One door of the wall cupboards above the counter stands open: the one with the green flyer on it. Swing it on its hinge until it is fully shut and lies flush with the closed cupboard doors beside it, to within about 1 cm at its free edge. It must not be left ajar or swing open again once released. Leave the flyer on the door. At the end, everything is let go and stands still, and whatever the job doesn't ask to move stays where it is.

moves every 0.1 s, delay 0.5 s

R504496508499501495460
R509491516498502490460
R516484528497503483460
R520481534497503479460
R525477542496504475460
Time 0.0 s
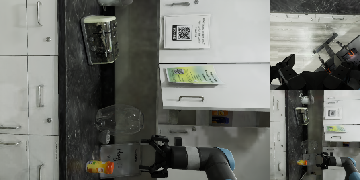C675 R628511176501600500493500400085

R527474546495504472460
R530472548495505471464
R531472547495505470479
R533473545495505471493
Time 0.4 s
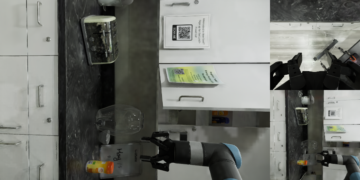C675 R632507183515599497490498400050

R533473545494505471500
R535473543495505471500
R537474542495505471500
R537478535495504473499
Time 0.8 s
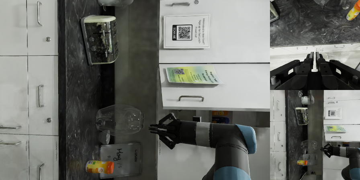C675 R643498199548587489484497401004

R535482530495503476499
R529489518496502482499
R524494512497502487499
R513499504499501494499
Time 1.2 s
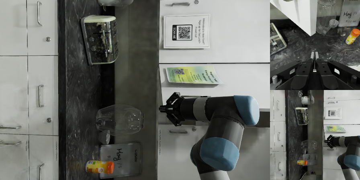C675 R656487215575563480476497403001

R506500502
hold
hold
hold
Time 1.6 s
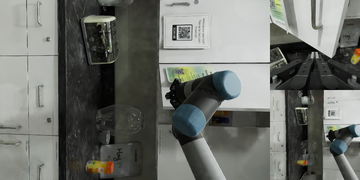C675 R668481224589538474472500404001

hold
hold
R506501495
R512500490499499500499
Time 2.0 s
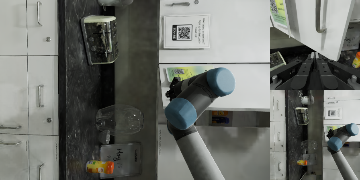C675 R671480225590534473471500404001

R515500487
R514500486500498500499
R515500480500498500499
R518500473500497500499
R525500464500497500499
R530500460500497500499
R540499454500497500499
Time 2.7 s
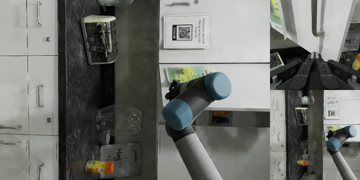C675 R674480222590534474472500404001

R547499451500496500499
R555499452501495500499
R557499455500495500499
R556499463500496500499
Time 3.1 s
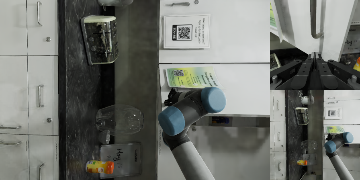C675 R682481212591534477476500403001

R555500469500497500499
R551500477500497500499
R548500481500497499499
R541499486500497499499
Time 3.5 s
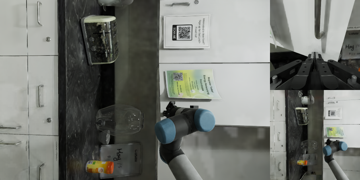C675 R699481194592535482481500402001

R537500489
R530500493500498500499
R526500495
R518500497
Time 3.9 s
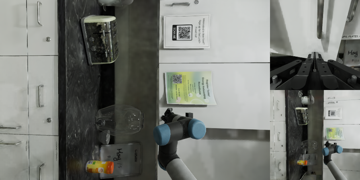C675 R718481183593535486485500401001

R514500498
R507501499
R504501500
hold
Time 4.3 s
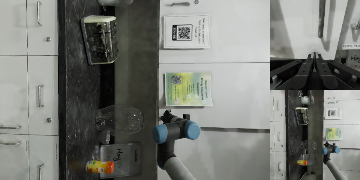C675 R731480179593534488488500401001

hold
hold
hold
R507500500
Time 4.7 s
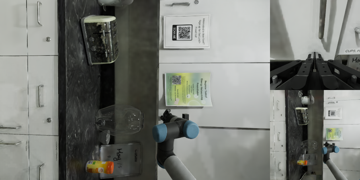C675 R735480178593534489488500401001

R514500499
R513500499
R506500499
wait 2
R490500501500499500540
R480500502500499500540
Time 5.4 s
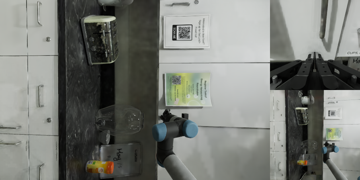C675 R738480178593534489488500401001

R463499503500499500540
R454498505500500500540
R448498505500500500540
R450499506500500500540
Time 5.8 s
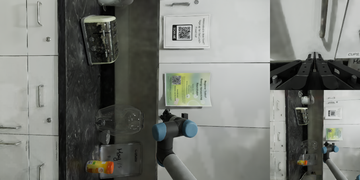C675 R739481178593534489488500401001

R461499504500500500536
R472498504500500500524
R487498502501500499512
R493499502
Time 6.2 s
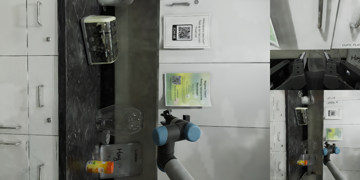C675 R726481179593534489489500401043

R498500501
R498500501
R498500501
hold
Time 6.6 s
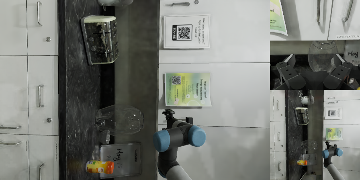C675 R715481180593535489488499401084

hold
hold
hold
hold
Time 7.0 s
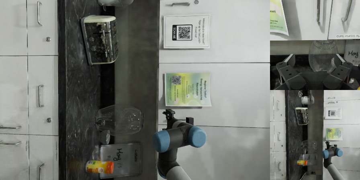C675 R713480180593534489489500401085

hold
hold
hold
hold
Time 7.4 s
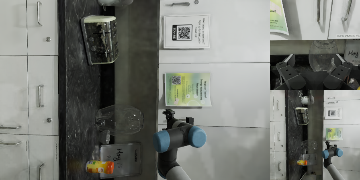C675 R713481181593534489489500401085

hold
hold
hold
hold
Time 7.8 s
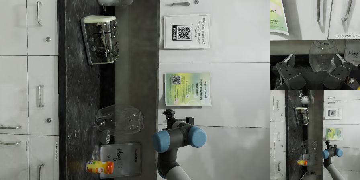C675 R713481181593534489489500401085

hold
hold
hold
hold
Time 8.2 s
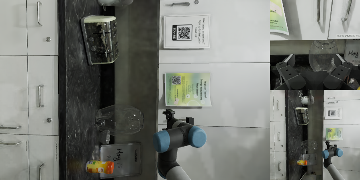C675 R713480181593534489489500401085

done
